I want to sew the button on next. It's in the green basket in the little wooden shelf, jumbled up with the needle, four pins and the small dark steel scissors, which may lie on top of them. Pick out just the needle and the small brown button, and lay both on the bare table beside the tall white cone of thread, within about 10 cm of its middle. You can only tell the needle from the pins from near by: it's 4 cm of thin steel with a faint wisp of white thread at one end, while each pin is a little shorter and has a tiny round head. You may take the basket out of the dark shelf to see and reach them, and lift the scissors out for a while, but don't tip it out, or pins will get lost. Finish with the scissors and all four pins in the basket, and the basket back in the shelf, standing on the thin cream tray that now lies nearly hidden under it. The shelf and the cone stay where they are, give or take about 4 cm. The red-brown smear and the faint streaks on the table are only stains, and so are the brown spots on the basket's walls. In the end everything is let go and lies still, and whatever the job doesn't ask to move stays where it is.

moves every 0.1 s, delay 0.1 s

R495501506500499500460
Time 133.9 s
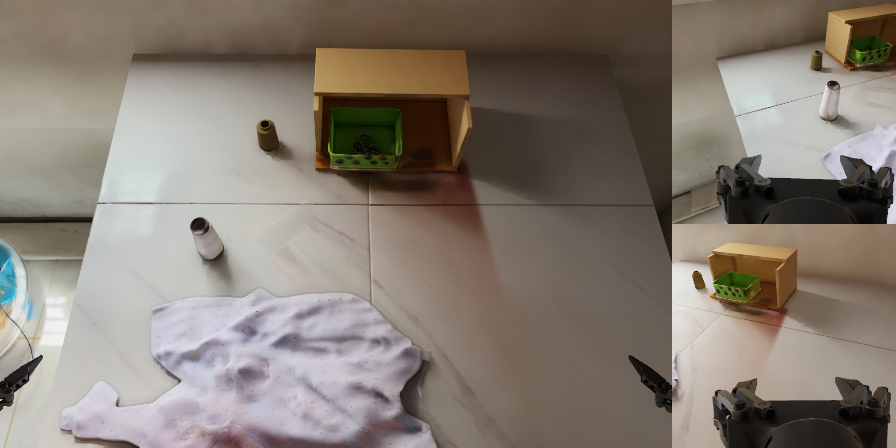C563 R607682295470558575593501537090e600648152 L383682295533558574591499460090e382649157

R490502512500497500460
R479503523501494501460e523482517
R473504532502492501471e530477525
R467511536500490501483
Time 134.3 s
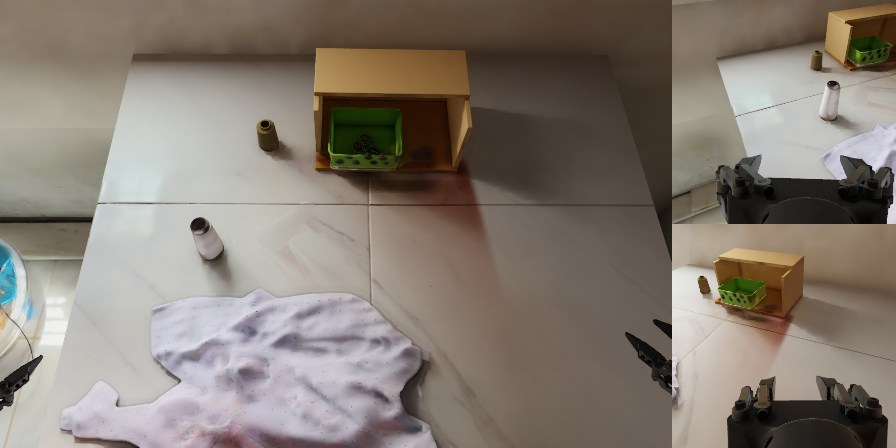C563 R601683304465556575591500542040e607645158 L383682295533558574591499460090e382649157

R463510540500489501492
R461508543501489501500e537488551
R461506544502489501500e535486555
R461511542500489500500
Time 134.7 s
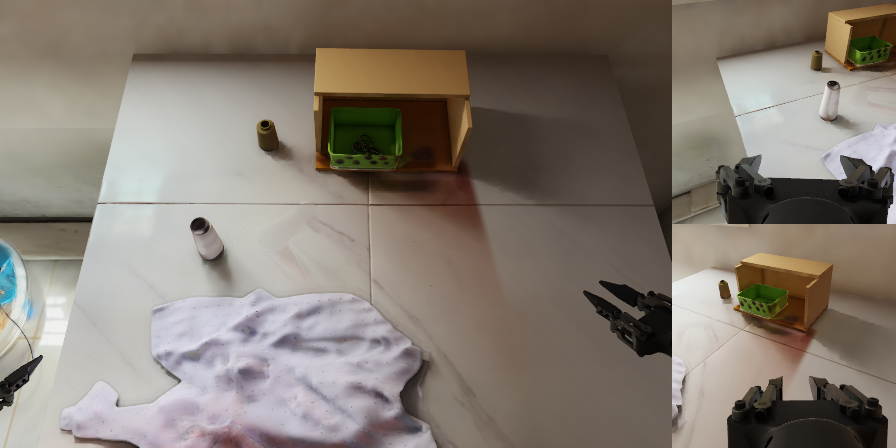C563 R588686321454554570584500554032e621641176 L383682295533558574591499460090e382649157

R461510543500489500500
R460508543501488501500
R461508543502489501500
R462510544500493500500
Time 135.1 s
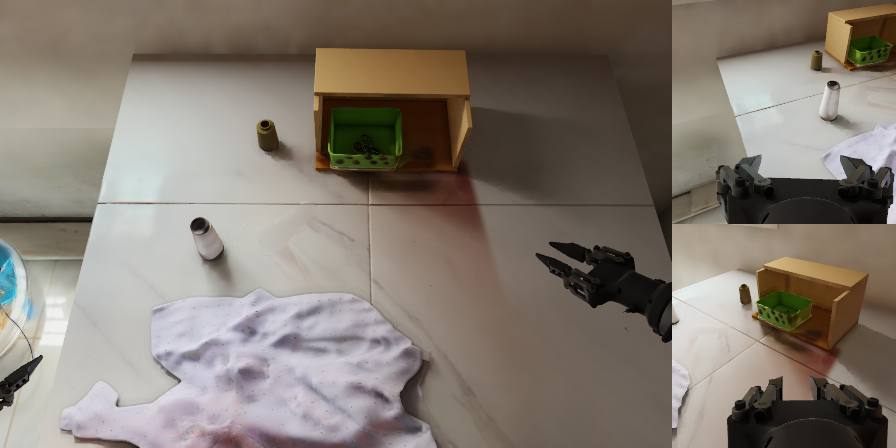C563 R574689339444552564575500566032e631637199 L383682295533558574591499460090e382649157

R462510543498497500500
R461510543494505499500
R461511543490513499500
R456509540490514499500
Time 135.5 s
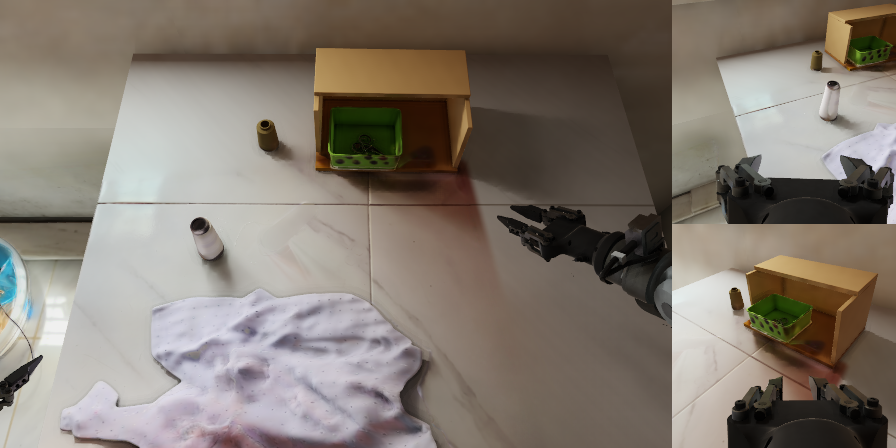C563 R565693355449557565580505560032e633633221 L383682295533558574591499460090e382649157

R455509539490514498500
R456510539490514498500
R456510541491514498500
R456511541490514498500
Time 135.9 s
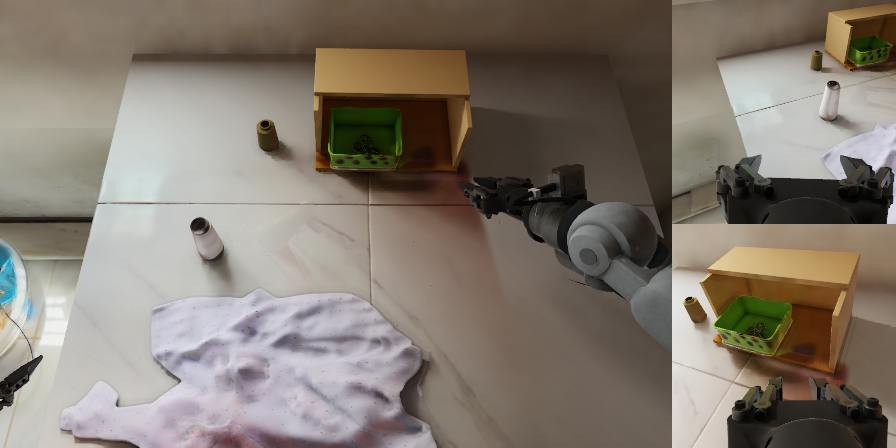C563 R552697372466567566593511536032e628628248 L383682295533558574591499460090e382649157

R455510542490515499500
R456509543491515499500
R456511543491515498500e437489566
R462515539493512498500e440492554
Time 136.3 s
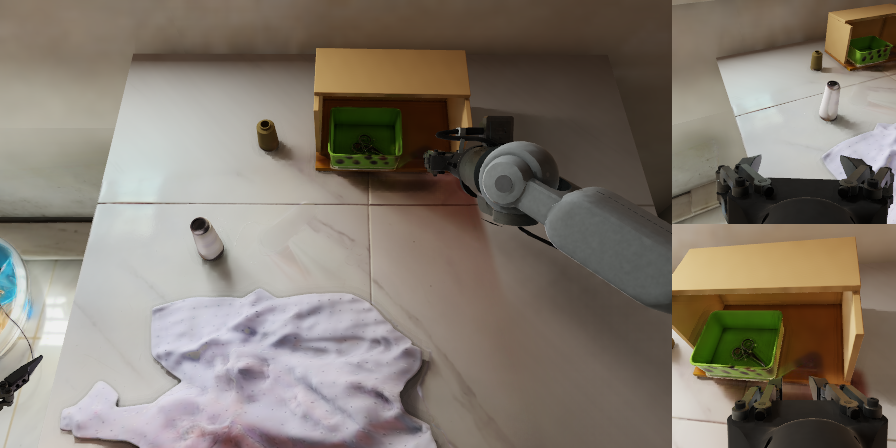C563 R538702389483577561598514510032e612625276 L383682295533558574591499460090e382649157

R468517536495509498500
R482518525497505499500
R489518516
R496511507
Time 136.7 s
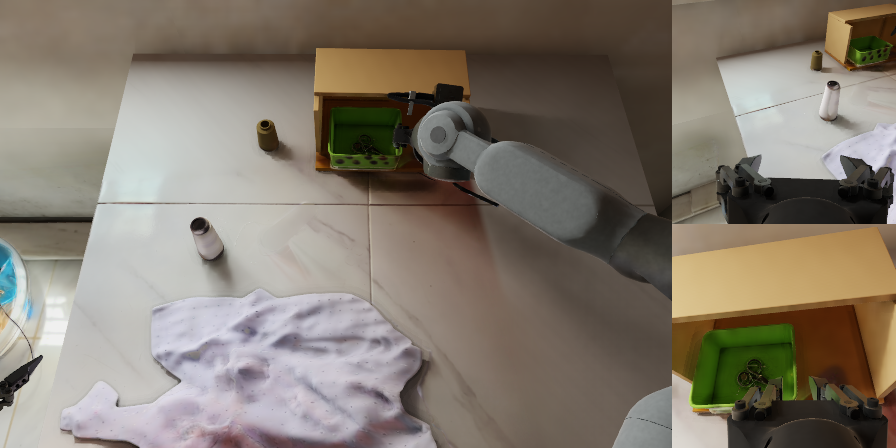C563 R529709403490581558599514498032e595625292 L383682295533558574591499460090e382649157

R500506502
hold
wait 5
R499504503
R499509506
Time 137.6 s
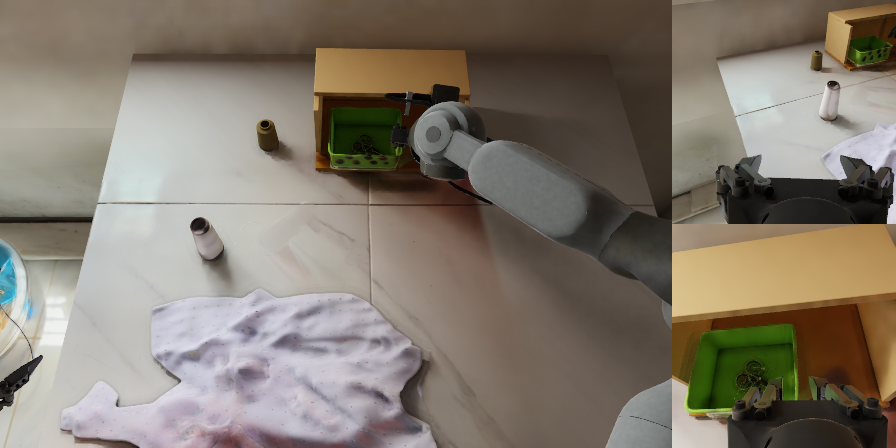C563 R529711404490581558599513498032e593626293 L383682295533558574591499460090e382649157

R499517511
R500522515
R499523515
R498522514
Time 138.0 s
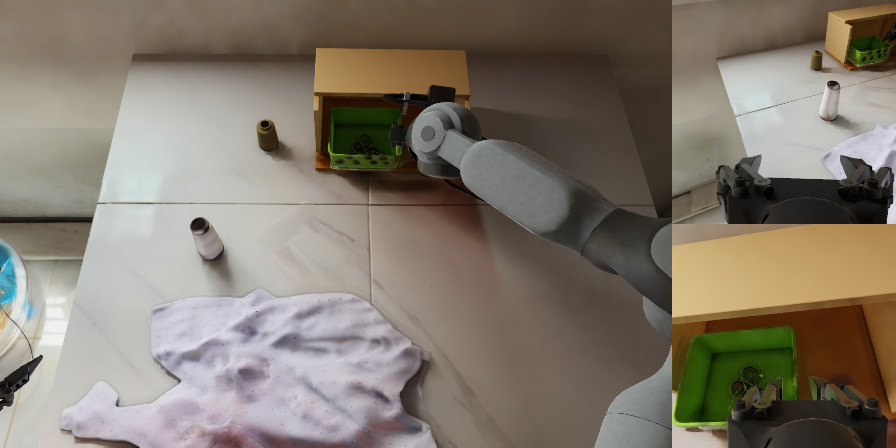C563 R529718409490581558599513498032e588629296 L383682295533558574591499460090e382649157

R497518511
R498515508
R498508504499500500468e492499504
R499503501499500500468e495496502
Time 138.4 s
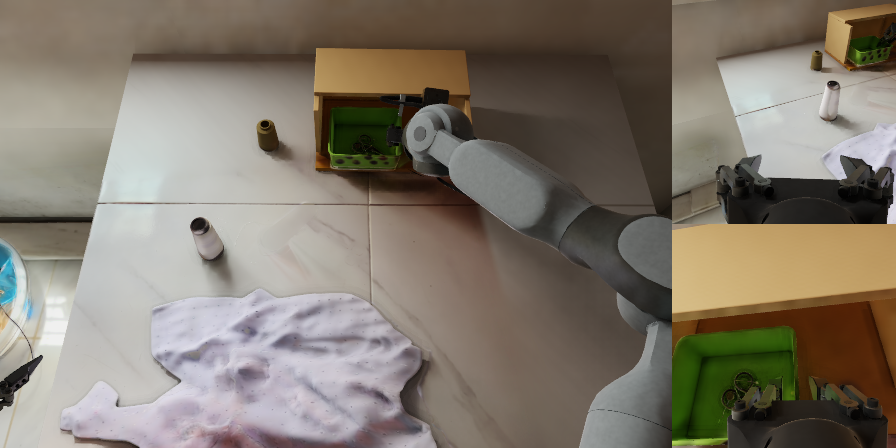C563 R528724413490581557599513498027e584632298 L383682295533558574591499460090e382649157

R500498501500500500479
R500496501
R500497501
R500497501
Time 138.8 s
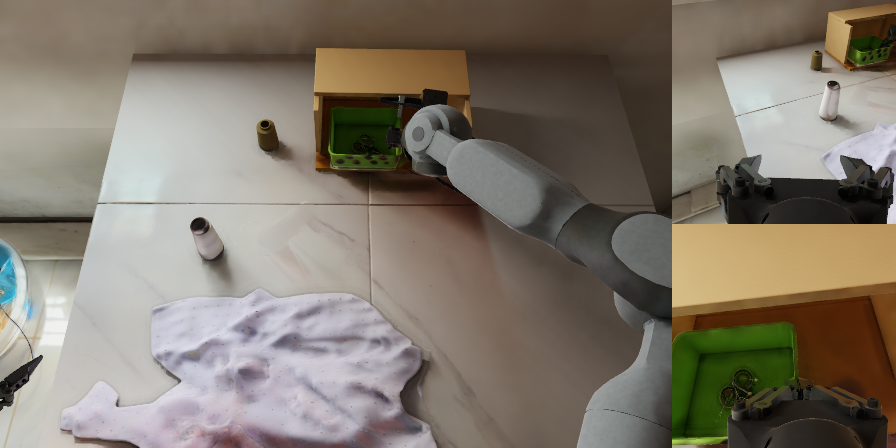C563 R528724413490582557599513498003e584631298 L383682295533558574591499460090e382649157

R500492500
R500487499
R501488487
R501492475
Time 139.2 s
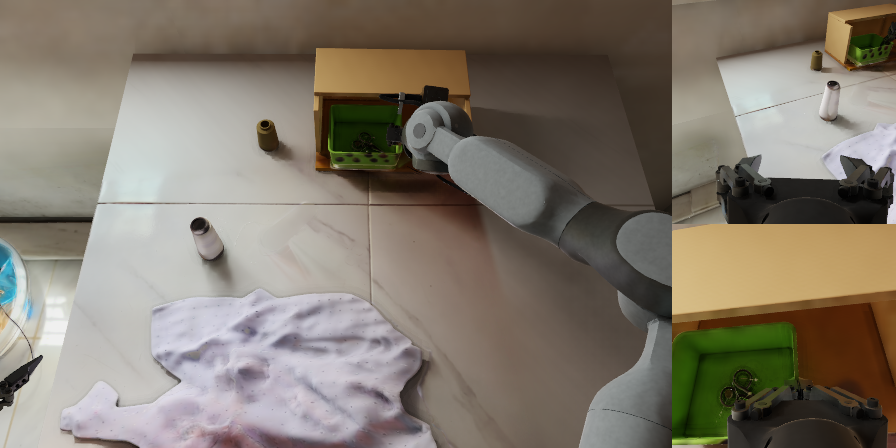C563 R528721411490582557599513498003e586630297 L383682295533558574591499460090e382649157

R500497464
R502498459
R502499456
R503500456
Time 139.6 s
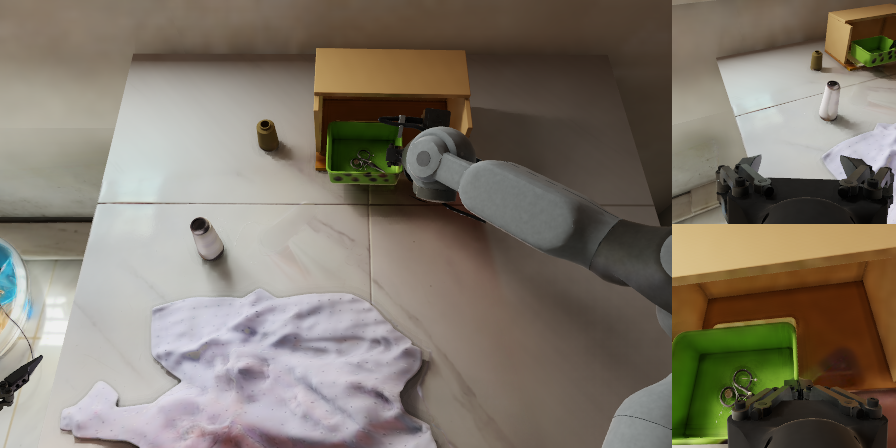C563 R527720395490581557599513498003e595628292 L383682295533558574591499460090e382649157

R502500455
R502500455
R502499456
R503500457
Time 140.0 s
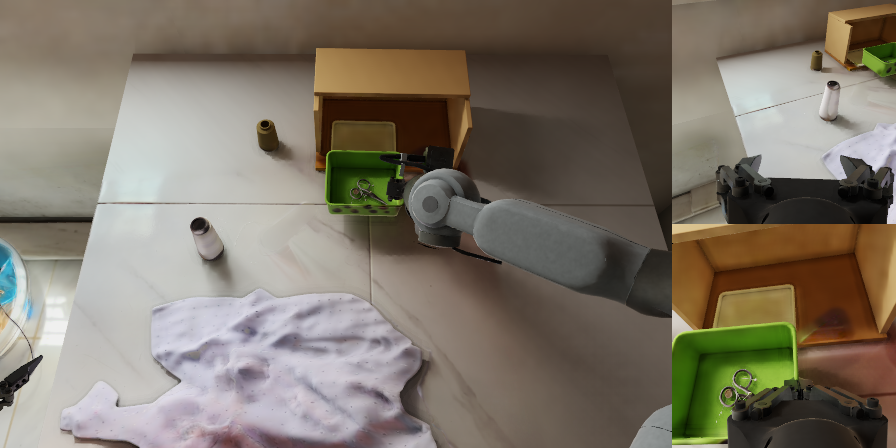C563 R526720378490582557599514498003e603627285 L383682295533558574591499460090e382649157

R502500460
R502500463
R502499473
R502499481
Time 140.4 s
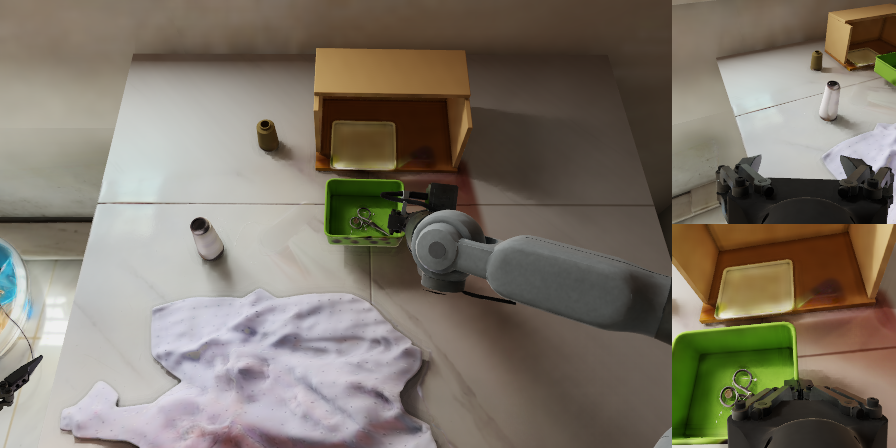C563 R526721363490582557599514498003e608627281 L383682295533558574591499460090e382649157

R502499491
R501499497
R502499501
hold
